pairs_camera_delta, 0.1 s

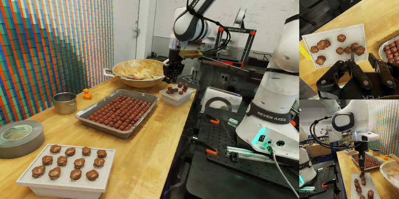R 117 -99 881, -11 90 43, -77 20 -61, 37. Camera 417, 11 -89 -44

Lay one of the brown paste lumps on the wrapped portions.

position x=-3 y=+4 z=+4 rotation rx=-0.1 ry=+0.1 rz=-0.1
